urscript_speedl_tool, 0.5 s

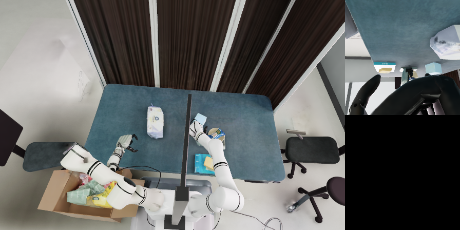R 273 1315 672, 66 13 74, 31 85 -42, 101, tips -37 70 136, -50 155 140, -42 81 86, -56 78 70, -70 82 52. L -210 1225 536, 77 63 9, -9 -3 100, 68, tips 16 81 130, 35 138 146, 30 83 81, 46 89 70, 65 85 63. Camera 1376, 1 85 53, 100 -2 0

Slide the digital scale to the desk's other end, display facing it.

speedl(in_tool([0.019, 0.006, 0.022, -0.03, 0.05, 0.01]), a=5) # right
rq_move(2) # right
set_thumb([0.000, 0.000, 0.000]) # right
set_index([0.000, 0.000, 0.000]) # right
set_middle([0.000, 0.000, 0.000]) # right
set_ring([0.000, 0.000, 0.000]) # right
set_little([0.000, 0.000, 0.000]) # right
speedl(in_tool([0.000, 0.000, -0.001, 0.00, 0.00, 0.00]), a=5) # left
rq_move(86) # left
set_thumb([0.000, 0.000, 0.000]) # left
set_index([0.000, 0.000, 0.000]) # left
set_middle([0.000, 0.000, 0.000]) # left
set_ring([0.000, 0.000, 0.000]) # left
set_little([0.000, 0.000, 0.000]) # left
